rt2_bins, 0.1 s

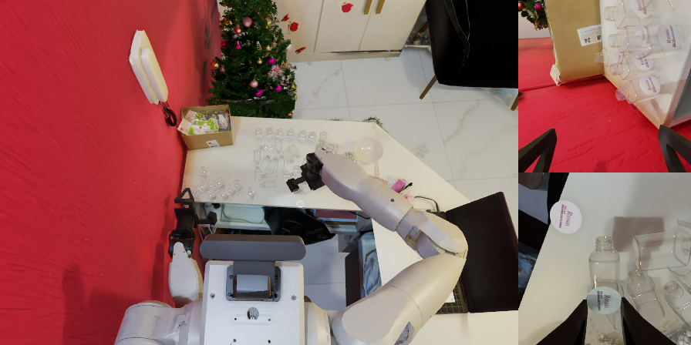R 534 -186 55, -2 -2 -100, 88 47 -2, 29. L 444 260 100, 92 4 -39, -39 -1 -92, 90. Camera 20 -21 1372, 39 3 -92, 4 -100 -1

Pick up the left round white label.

0 128 128 126 128 127 128 185 128 128 128 128 128 128 2
